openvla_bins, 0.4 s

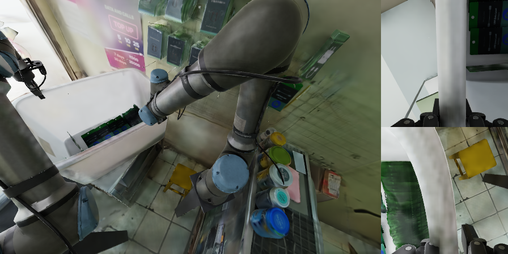R -193 -39 835, -18 58 79, 66 67 -34, 26. L -839 -177 783, -18 59 79, 67 66 -34, 25. Camera 663, 19 -58 -80

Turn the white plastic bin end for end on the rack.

128 128 128 128 128 128 0 128 128 128 128 128 128 0
